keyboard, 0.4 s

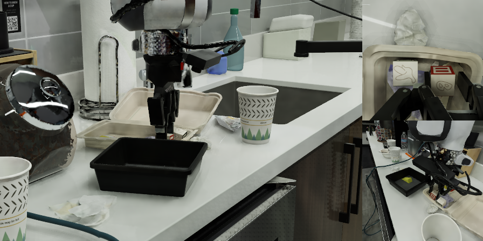R -32 335 1171, 1 100 -7, -27 -6 -96, 42. Camera 366, 0 25 97, 100 0 0

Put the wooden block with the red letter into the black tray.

> x1
